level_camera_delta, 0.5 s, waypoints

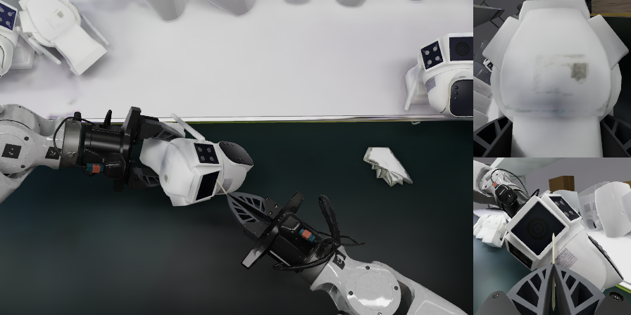R -7 697 151, -78 11 61, 62 11 77, 1. L -102 703 227, 90 44 1, -29 62 -73, 65. Camera 836, 0 95 31, 100 0 0

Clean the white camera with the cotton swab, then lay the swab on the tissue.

R497508493499500500499 L500500501500500500459
